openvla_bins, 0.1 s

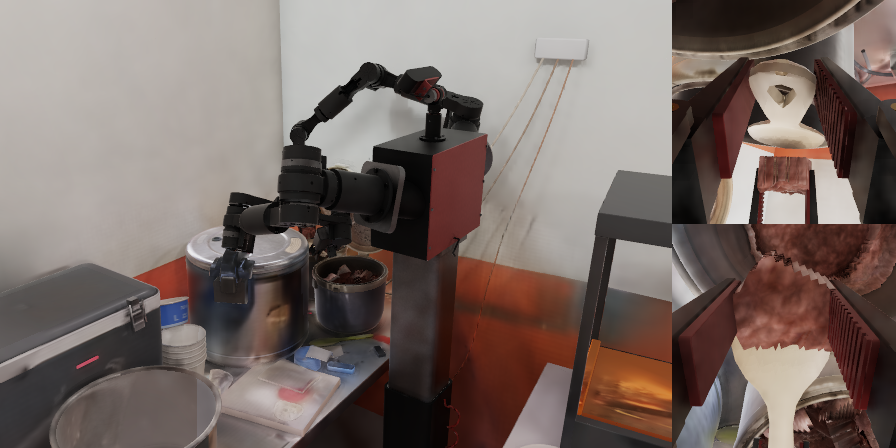R -105 24 2202, 7 91 41, 93 -21 31, 42. L -49 107 2091, -17 39 90, -93 24 -28, 31. Camera 1045, 0 -94 -34

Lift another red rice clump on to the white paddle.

128 128 128 128 128 128 129 127 127 130 128 128 128 0
